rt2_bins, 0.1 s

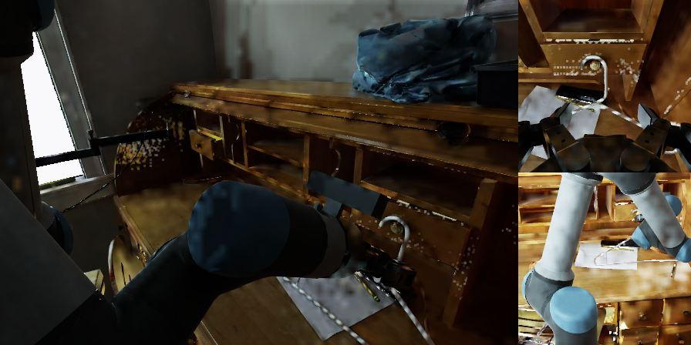R 635 -145 219, 79 26 -56, 31 -95 0, 85. Camera 378 -407 504, 29 87 -39, 94 -34 -6

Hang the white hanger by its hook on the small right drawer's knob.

1 128 128 128 128 128 128 1
